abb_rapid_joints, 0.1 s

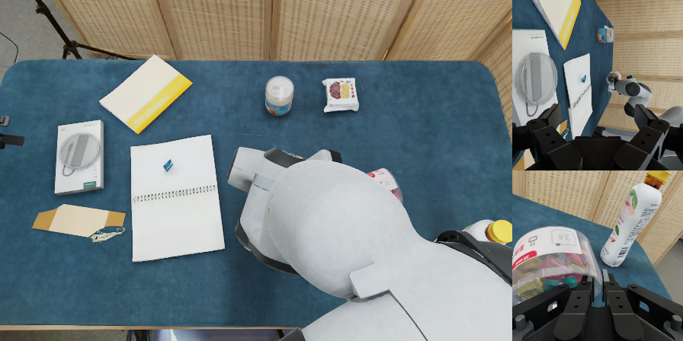R joints 35 34 -10 -120 -49 98 87, 455 -251 88, -10 -93 -35, -93 -3 36, 8. L joints 39 65 16 -55 -64 58 2, 551 536 158, 7 -96 -26, 2 -26 97, 85. Camera 234 -14 824, 37 3 -93, 7 -100 -1
T_ROB_R: MoveAbsJ [34.5,33.5,-9.6,-119.9,-49.2,98.5,86.8], vmax, fine, tool0;
T_ROB_R: g_MoveTo 7.9;
T_ROB_L: MoveAbsJ [39.0,65.2,16.1,-54.7,-64.1,58.1,2.5], vmax, fine, tool0;
T_ROB_L: g_MoveTo 85.0;

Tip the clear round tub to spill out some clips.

T_ROB_R: MoveAbsJ [35.6,36.6,-9.6,-117.2,-48.3,95.6,89.6], vmax, fine, tool0;
T_ROB_R: g_MoveTo 0.1;
T_ROB_L: g_MoveTo 84.8;
